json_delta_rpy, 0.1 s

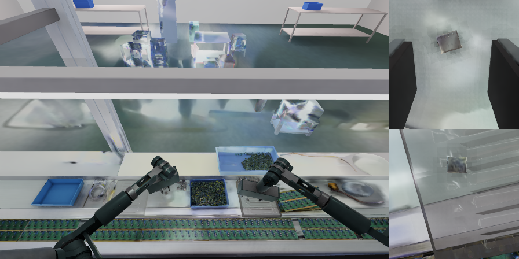R 455 -284 96, 21 -4 -98, -24 -97 -1, 80. L 515 138 55, 8 1 -100, 42 -91 3, 30. Base. Camera 106 -2 893, 71 -2 -70, -1 -100 1

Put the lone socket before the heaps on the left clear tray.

{"left": {"position": {"x": 0.7, "y": -0.7, "z": -4.8}, "rotation": {"roll": -0.3, "pitch": 0.8, "yaw": 3.2}, "grip": 0.37}}
